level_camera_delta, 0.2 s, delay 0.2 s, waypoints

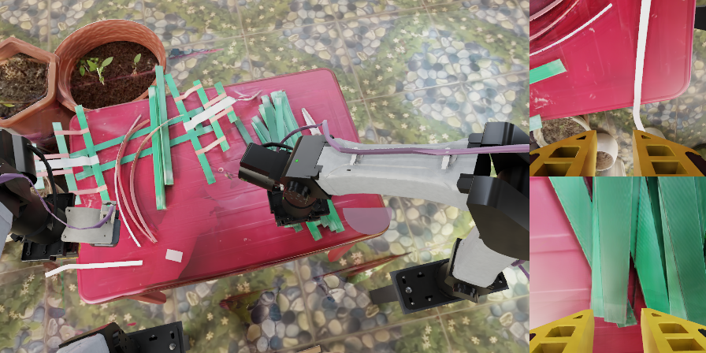R 58 715 199, -1 100 -1, 98 1 17, 26. L -323 632 133, 0 100 -2, 6 -2 -100, 18. Camera 743, 0 93 36, 100 0 0

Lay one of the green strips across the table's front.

R494504502503502501499 L500500500500498501502
